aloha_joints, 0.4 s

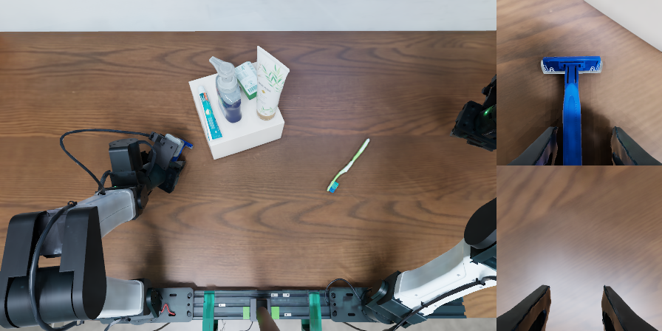R joints -29 111 96 -64 -1 -1, 359 -455 132, 16 -8 -98, -48 -88 0, 31. L joints 4 95 29 14 24 26, 341 216 14, 60 -34 -73, -49 -87 1, 36. Camera 65 33 788, 32 0 -95, 0 -100 0
[0.075, 1.653, 0.503, 0.249, 0.416, 0.461, 0.39, -0.515, 1.938, 1.674, -1.123, -0.014, -0.025, 0.34]

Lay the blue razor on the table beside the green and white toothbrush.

[0.077, 1.683, 0.531, 0.265, 0.410, 0.451, 0.21, -0.515, 1.938, 1.674, -1.123, -0.014, -0.025, 0.34]
